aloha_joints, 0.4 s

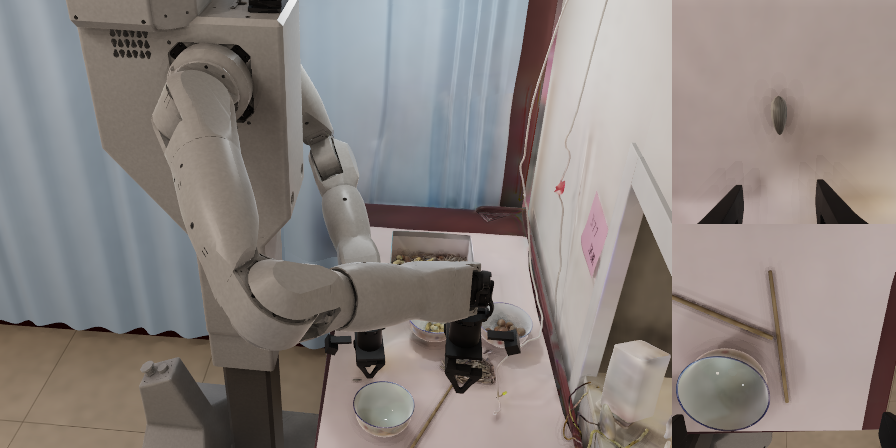R joints -62 -63 90 101 -140 -43 -59, 501 -298 285, 0 1 -100, -1 -100 -1, 89. L joints 24 18 -80 -83 -67 -10 73, 311 -76 40, 0 4 -100, -16 99 4, 34. Torso joints -63. Base. Head 0 62. Camera 389 -1318 1314, -10 82 -56, 99 12 0
[0.413, 0.309, -1.401, -1.441, -1.162, -0.168, 1.276, 0.38, -1.084, -1.091, 1.575, 1.771, -2.436, -0.749, -1.036, 0.99, -0.063, 0.000, 0.000, 0.000, 0.000, 1.078]

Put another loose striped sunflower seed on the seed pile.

[0.404, 0.306, -1.408, -1.430, -1.172, -0.159, 1.265, 0.39, -1.084, -1.091, 1.575, 1.771, -2.436, -0.749, -1.036, 0.99, -0.063, 0.000, 0.000, 0.000, 0.000, 1.078]
